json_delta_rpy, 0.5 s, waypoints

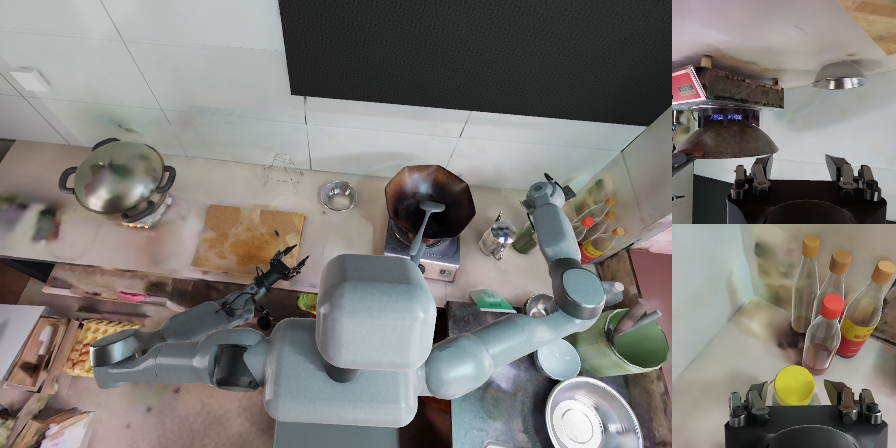R 572 -741 219, 26 -53 -81, -89 -46 1, 66. L 411 152 187, 76 -63 -17, 64 77 0, 62. Camera -96 8 1368, 47 2 -88, 5 -100 0

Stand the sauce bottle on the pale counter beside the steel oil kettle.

{"right": {"position": {"x": -6.7, "y": 18.5, "z": 48.8}, "rotation": {"roll": 0.2, "pitch": -0.6, "yaw": 0.2}}, "left": {"position": {"x": -0.3, "y": -0.4, "z": -0.3}, "rotation": {"roll": -0.2, "pitch": 0.2, "yaw": -0.3}}}
